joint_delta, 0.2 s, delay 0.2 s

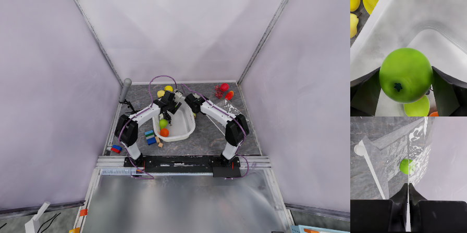R joints 37 102 84 -63 50 -2, 333 -217 178, 55 -55 -63, 31 -56 77, 2. L joints -35 101 76 -23 -7 12, 389 68 132, 61 -29 -74, -61 -76 -21, 74. Camera -165 11 957, 49 3 -87, 1 -100 -3

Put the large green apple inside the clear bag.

R500500500500500500498 L495325273731529385459
